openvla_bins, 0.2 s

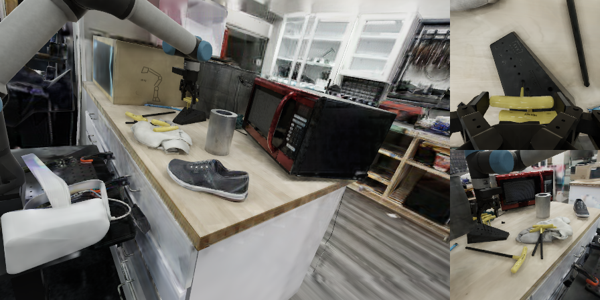R -190 -250 1115, -17 90 41, -66 -41 63, 85. Camera 325, 19 -91 -37

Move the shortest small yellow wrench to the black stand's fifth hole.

129 124 126 128 128 128 255
